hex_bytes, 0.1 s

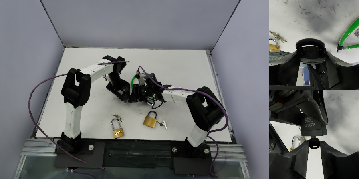R -24 842 456, -76 60 25, 64 60 48, 24. L -67 855 487, 18 97 -19, 72 0 70, 54. Camera 925, 0 85 53, 100 1 0

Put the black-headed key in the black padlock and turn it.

8038067FB7F57FB802DBB80080080080080080081F
